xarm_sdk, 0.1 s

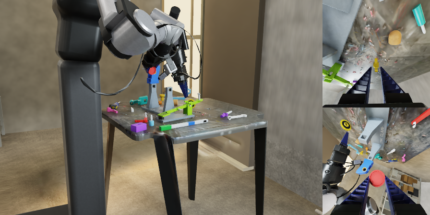R 252 9 208, 14 74 -66, -91 -16 -38, 41. L 464 88 65, 15 -13 -98, 66 75 0, 27. Camera -218 -1180 325, 39 90 -22, 92 -40 0
right.set_servo_cartesian([251.7, 9.5, 208.1, -150.3, 40.7, -59.6])
right.set_gripper_position(334)
left.set_servo_cartesian([463.6, 88.1, 65.2, -179.9, 11.6, 139.0])
left.set_gripper_position(221)

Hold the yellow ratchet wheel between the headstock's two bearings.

right.set_servo_cartesian([251.6, 9.4, 208.1, -150.3, 40.7, -59.6])
right.set_gripper_position(0)
left.set_servo_cartesian([463.6, 87.7, 65.1, -180.0, 11.7, 139.0])
left.set_gripper_position(226)
